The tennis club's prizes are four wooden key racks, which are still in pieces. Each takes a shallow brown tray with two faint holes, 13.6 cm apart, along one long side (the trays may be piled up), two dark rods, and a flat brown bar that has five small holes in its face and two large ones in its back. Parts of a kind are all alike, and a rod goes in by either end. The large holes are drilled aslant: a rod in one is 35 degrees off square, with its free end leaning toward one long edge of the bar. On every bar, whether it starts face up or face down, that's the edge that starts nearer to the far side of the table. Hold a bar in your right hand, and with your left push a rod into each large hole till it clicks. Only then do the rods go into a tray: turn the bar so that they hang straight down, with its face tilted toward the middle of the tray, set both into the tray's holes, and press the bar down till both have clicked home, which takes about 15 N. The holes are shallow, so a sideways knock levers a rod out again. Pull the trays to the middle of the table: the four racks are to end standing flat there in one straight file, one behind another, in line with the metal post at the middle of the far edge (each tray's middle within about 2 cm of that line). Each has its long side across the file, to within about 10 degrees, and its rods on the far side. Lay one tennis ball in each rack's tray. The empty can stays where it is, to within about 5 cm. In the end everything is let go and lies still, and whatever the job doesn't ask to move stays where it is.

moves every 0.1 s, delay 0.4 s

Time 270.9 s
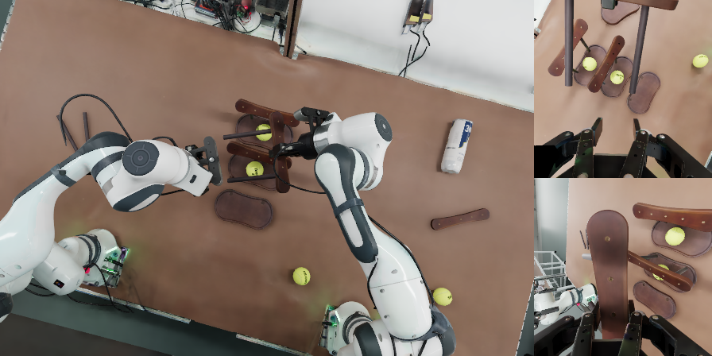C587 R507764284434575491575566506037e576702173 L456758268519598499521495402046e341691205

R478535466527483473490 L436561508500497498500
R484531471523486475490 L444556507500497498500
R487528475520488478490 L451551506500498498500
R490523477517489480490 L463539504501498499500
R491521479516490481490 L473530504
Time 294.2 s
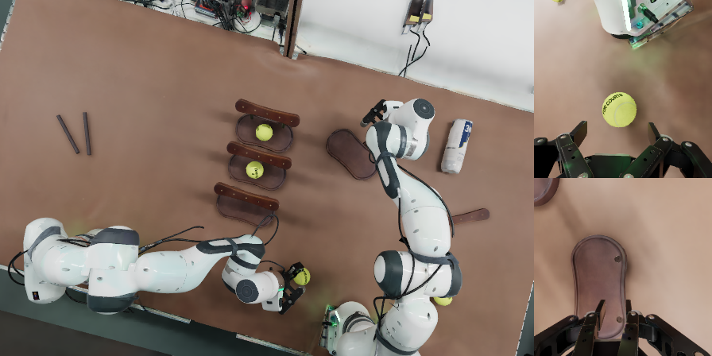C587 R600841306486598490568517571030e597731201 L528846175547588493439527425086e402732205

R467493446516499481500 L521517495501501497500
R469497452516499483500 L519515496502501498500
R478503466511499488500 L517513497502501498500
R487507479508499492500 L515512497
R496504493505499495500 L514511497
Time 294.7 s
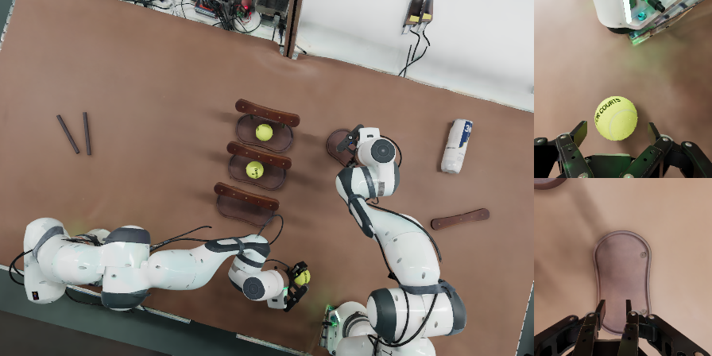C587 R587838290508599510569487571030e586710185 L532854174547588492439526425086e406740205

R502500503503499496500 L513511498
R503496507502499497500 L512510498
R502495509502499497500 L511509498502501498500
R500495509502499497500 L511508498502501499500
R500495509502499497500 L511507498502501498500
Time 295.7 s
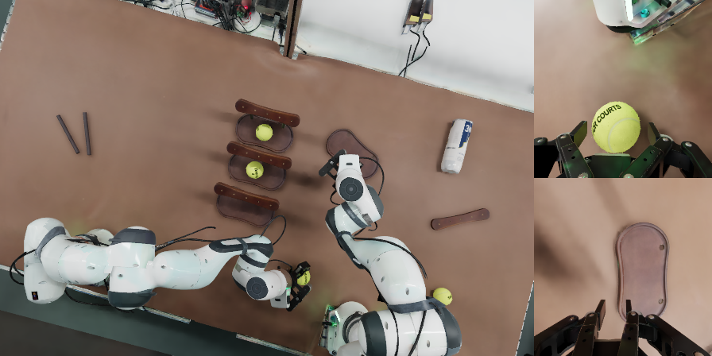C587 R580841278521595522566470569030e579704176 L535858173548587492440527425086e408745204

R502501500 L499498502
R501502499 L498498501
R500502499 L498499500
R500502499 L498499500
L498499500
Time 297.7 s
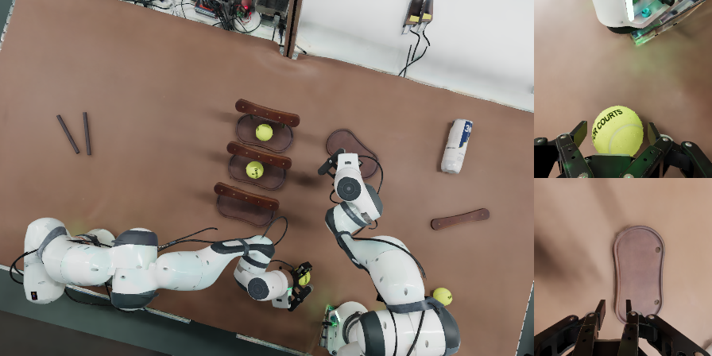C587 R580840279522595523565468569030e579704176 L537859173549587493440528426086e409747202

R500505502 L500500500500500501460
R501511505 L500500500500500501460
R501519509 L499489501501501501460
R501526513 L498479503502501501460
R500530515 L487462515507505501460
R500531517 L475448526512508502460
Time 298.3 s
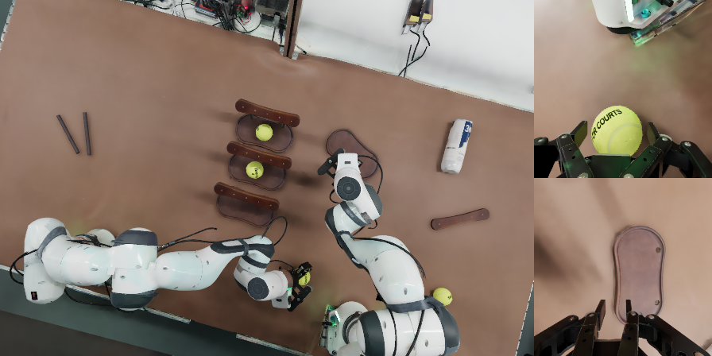C587 R580841279522595523565468569030e579704177 L537859173549587492439528425077e409746203

R501528516 L457450543519514504460
R502524516 L443457557524518506490
R503518514 L433473566528522507490
R504514513 L429485570529523508490
R504510511 L428493571529524509490
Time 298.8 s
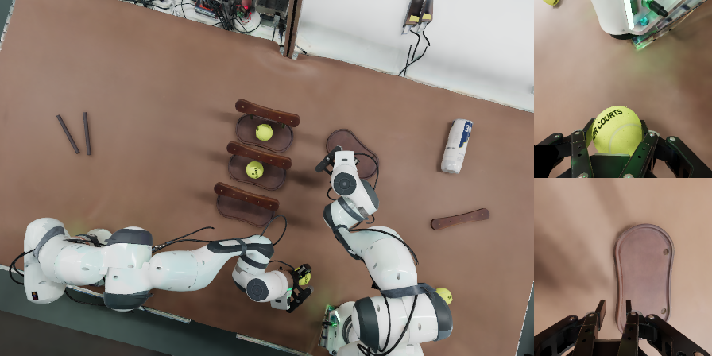C587 R579849282523595521565469569030e577709183 L535850176549587494435532431064e406739204

R504508509 L430496569529524509490
R504506508 L433494568528525510490
R504505507 L435492568528525511490
R504504507 L438491567527525511490
R504504506 L441491568527524512490
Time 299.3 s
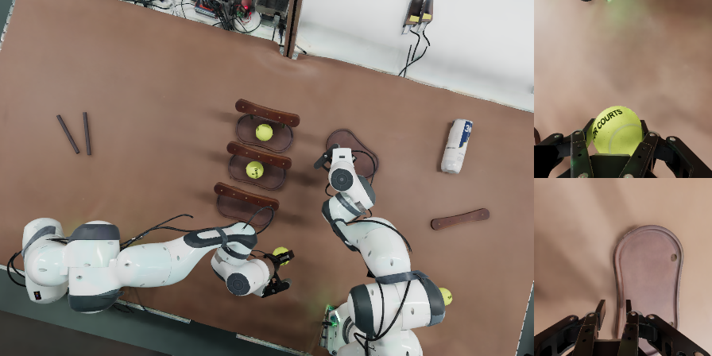C587 R579856285523595521565469569030e576714189 L513842199540591511416541464064e393719209

R504502505 L448498566524522511490
R504501505 L454504565522521511490
R504500504 L470514558518517509490
R504500504 L483523551514513507490
R504500504 L498523538510509503490
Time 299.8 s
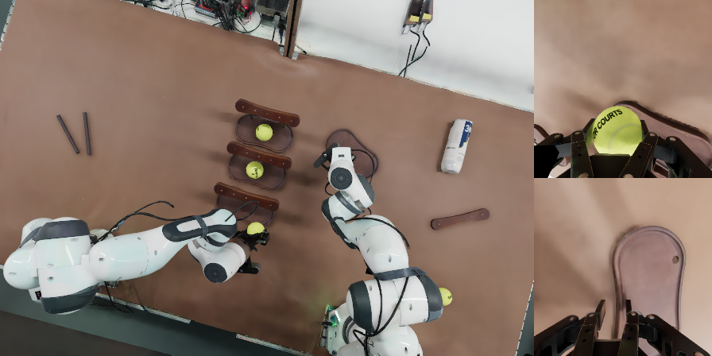C587 R579858286523595521565469569030e576716190 L488843223531591529405531505064e382709212

R503500503 L509523527506506501490
R502500501 L515520515504504499490
L520516509502503497490
L521512507502502496490
L520509506502501496490
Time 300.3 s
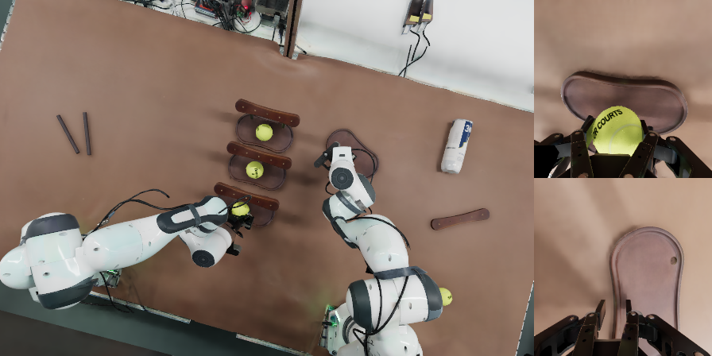C587 R579858287522595522565469569030e576716191 L474849241526588540405516526064e380708215

R499500498 L518506507502501496490
R499500498 L518504506502501496490
R499500498 L517502506502501496490
R499500498 L517501506502501496490
R499500498 L517501506502501496490
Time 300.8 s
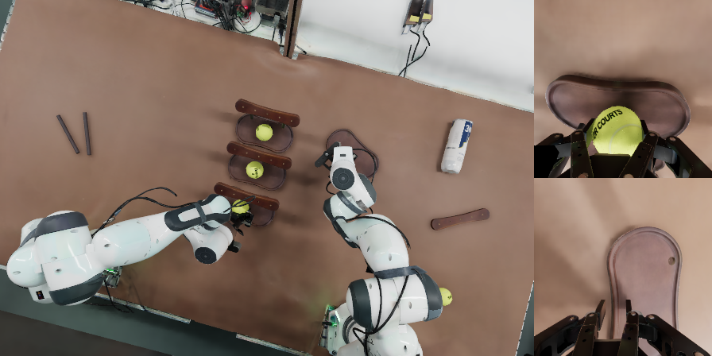C587 R580859288522595523565468569030e576717191 L474854243525588540405514528064e384711216

L517501506502501495490
L515502505501501496490
L511502502
L506502500
L503500499
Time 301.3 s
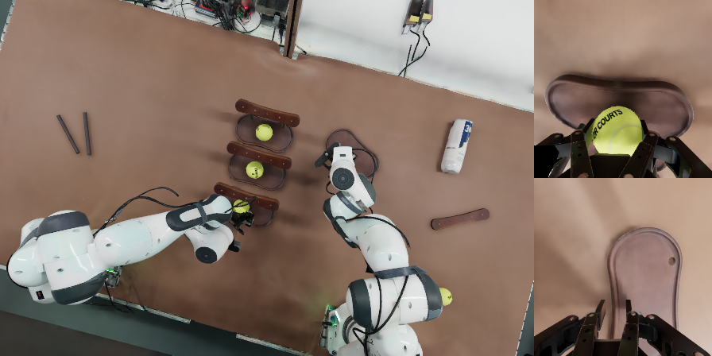C587 R580859288522595523565468569030e576717191 L475855243526588541405514529064e384712216

hold
hold
L498500499
L498500500
L498500500
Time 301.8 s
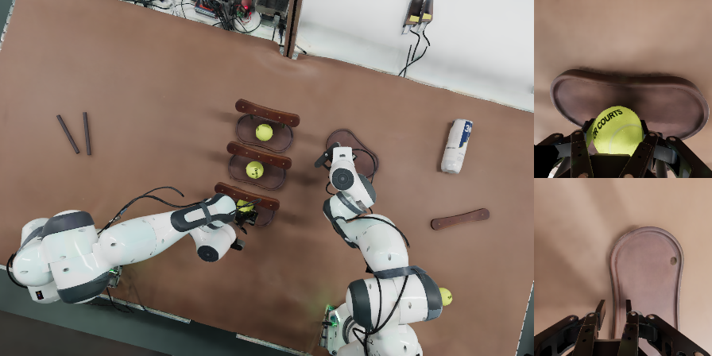C587 R579859287522595523565468569030e576717191 L479855245528587541406517530064e386713216

L498500500
L498500500
L498500500
L498500500
L498500500
L498500500
L498500500
L498500500
L498500500
L498500500
L498500500
L498500500
R501499500500501501470 L498500500500499500522
R500499500500501501470 L498500500500499500522
R500499500500501501470 L498500500500500500522
R500499499500500500484 L499499500500500500516
R500499499500500500490 L501498500
R500499499500500500490 L502497501
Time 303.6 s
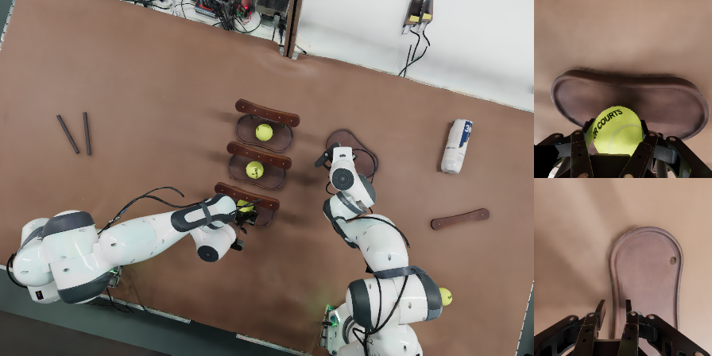C587 R580859287522595523565468569030e576717191 L479855244529587541406517530064e386713216

R500499499500500500490 L502497501
L502497501
L502497501
L502497501
L502497501
L501498501
R500487500 L498491495
R500474500 L494483490
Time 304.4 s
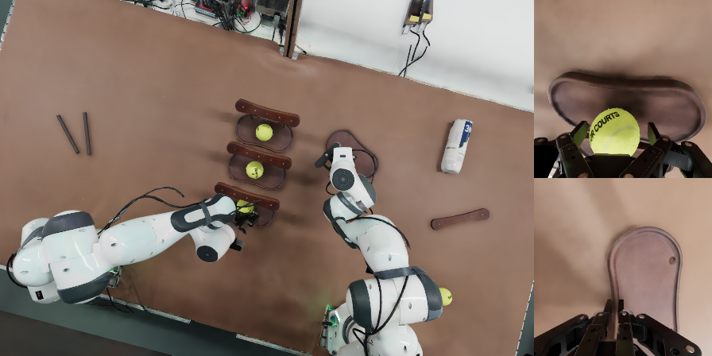C587 R580859287522595523565468569010e576716191 L478856244528587541406517529086e386713216

R497449493 L486464478
R494429485 L476448467
R484427463498497499490 L465432463500497502500
R475433443498495499490 L456422464499495502500
R467453424499494498490 L446420480496489500460
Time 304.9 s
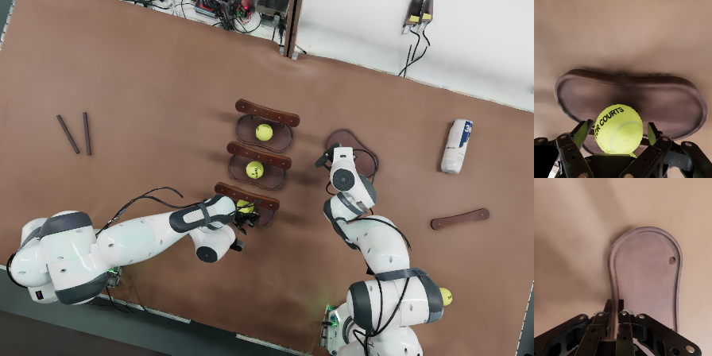C587 R580856287522595524566468568010e576714188 L479853243530586541406518530086e384711215

R462471413499494496490 L439422495493484498460
R458483411500495495490 L434434522489477496460
R455488414501495494490 L433445542486472494469
R453488420502495493490 L433457554484467493484
R452487425502495493490 L434464559482465492493
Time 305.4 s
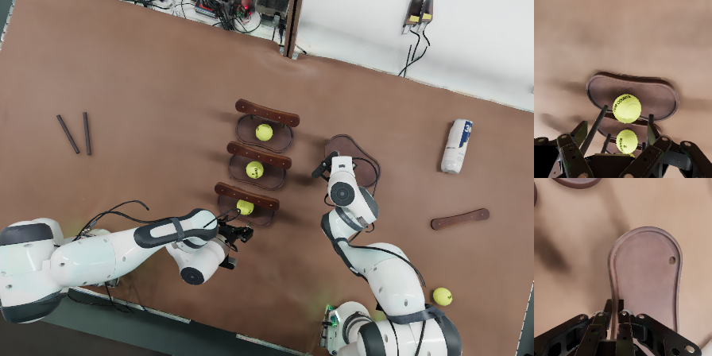C587 R572834274522594525564467570010e578701169 L473828232531586540405523523077e364699210

R449486431503494493490 L435470556481464491500
R447486435503493493490 L436472552481464491500
R443487440503492494490 L435475548481463492500
R440488443502492496490 L435476544481463492500
R435491446501492498490 L435480541481462492500
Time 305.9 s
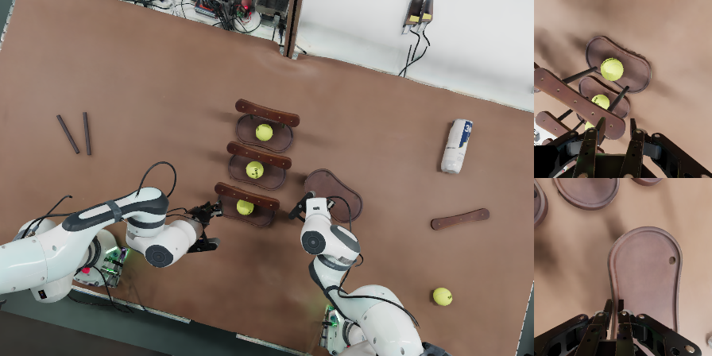C587 R553833241525593525558465573010e578693149 L452808249526589536408534481037e336691206

R432493448500491499490 L436482538481461492500
R428495453499490501490 L435487534481460492500
R424497456499490501490 L436490532481459493500
R419499463498490502490 L435494529482459493500
R413503468498489503490 L436496528482458493500
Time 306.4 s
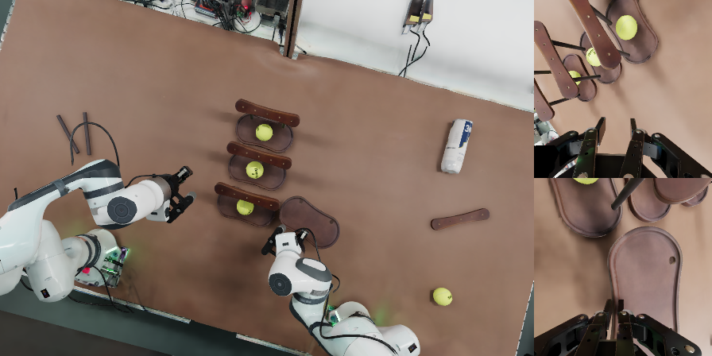C587 R531832216525592529548462579010e577692138 L428798272521593529434536434037e318692203

R407510473496489503490 L436499525483457493500
R403516476495490503490 L436501524484456493500
R401523481495490502490 L436504522484456494500
R399527486496490501490 L436506521485456494500
R412538492498492500490 L435509520485455494500
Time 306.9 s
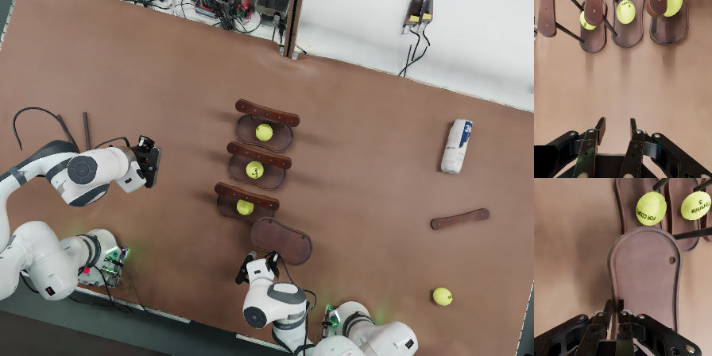C587 R506832198517593533537463585010e572692137 L403794288516596522482525405037e309694197

R424548497498494500490 L435510520486454494500
R444553500499497499490 L434514519487453495500
R459555504 L434518520487453495500
R471547507 L434524519488452496500
R477538508 L433528519488452497500
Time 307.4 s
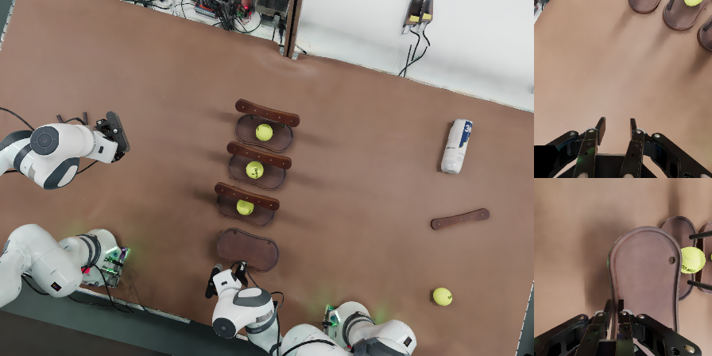C587 R477839189509595531527468591010e557698149 L375797300511598516539511409037e309695193

R480523508 L432532520489452497500
R480512507 L431534522490452497500
R481504506 L430537521491452498500
R482501506 L429539520492452499500
R483501505 L429541519492453499500
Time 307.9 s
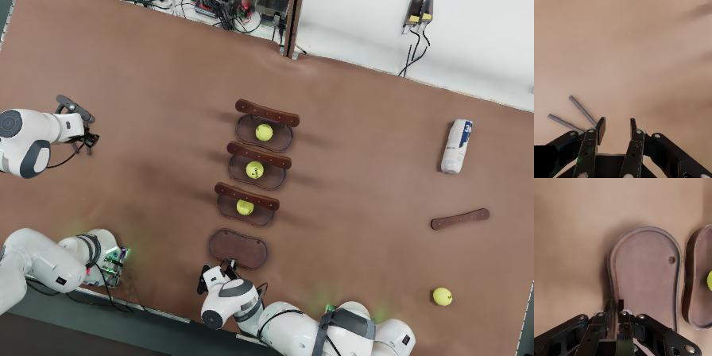C587 R469856188511595530525469592010e544708160 L346804306506599511585500448037e312694192

R484502505 L429543518493455500500
R486503505 L433550517494458500500
R491504503 L437557516494462501500
R496504502 L453561514495471501500
R499503501 L465562512495479501500
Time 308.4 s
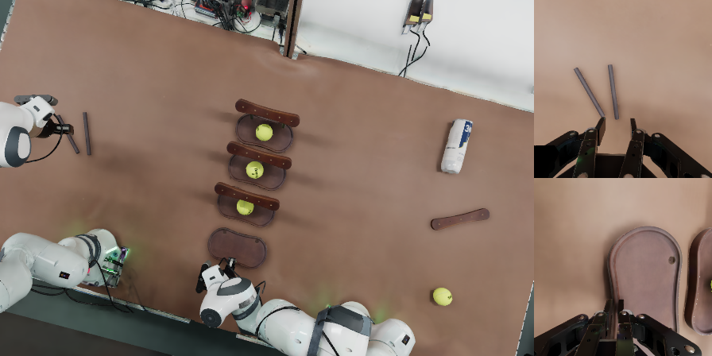C587 R467857188510595530525468591010e542710162 L317816310503600505600497507037e319692203

L481553511496487501500
R502498500 L490543511497493500500
R502497500 L496526510
R503497500 L499514509
R502497500 L501505508
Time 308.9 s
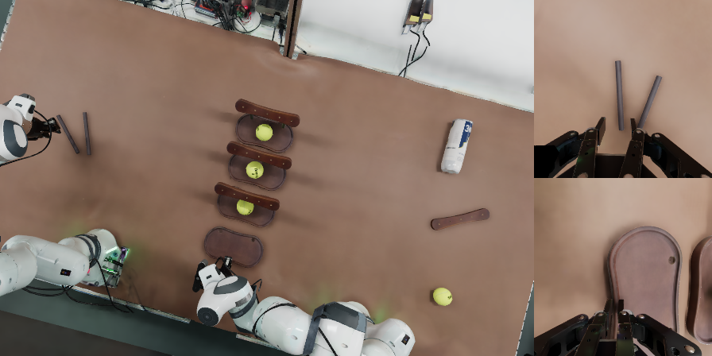C587 R463858189509595530525468591010e540712163 L296835312500600501589499547037e325694224

R502497500 L502502507
R502497500 L503502506
R501497500 L503502505
R501497500 L503503504
R501497500 L501503503
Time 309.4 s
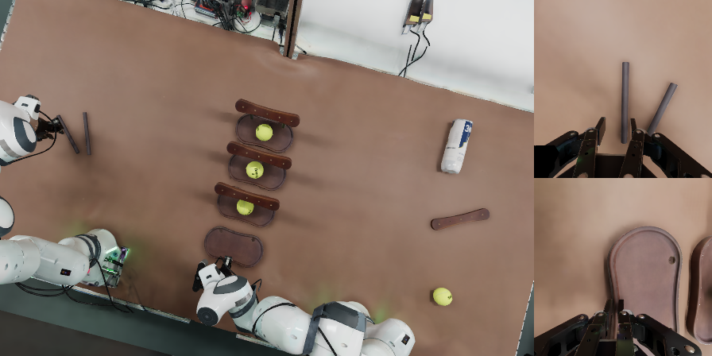C587 R464858189509595531525468591010e540712163 L294843313498600499586502551037e328697235

R501497499 L501503502
R501497499 L500503501
R501497499
R501498499
R502499499
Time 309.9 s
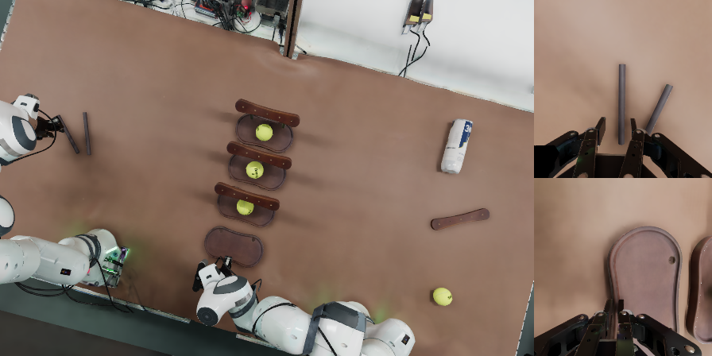C587 R464858189509595531525468591010e540712163 L295843315500600500587500550037e328697235

R502500498 L501498499
R502501498 L501498499
R502501498 L500498499
R502501498 L500498499
R502501499 L500498499
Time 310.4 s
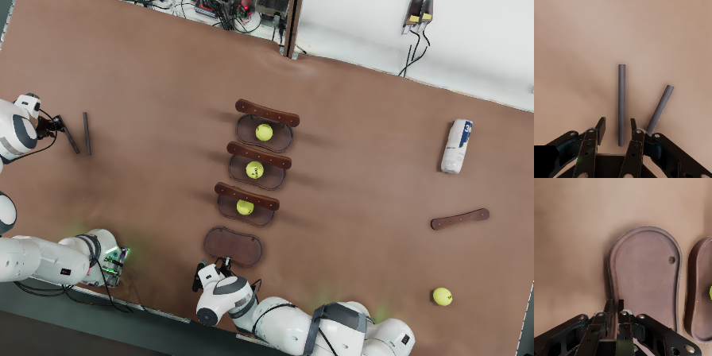C587 R463858190509595531525468591010e540712163 L294844315500600499587500550037e329698237

L501498499
L501498499
L501498499
L501498499
L501498499
L501498499
L501498499
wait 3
L500501498
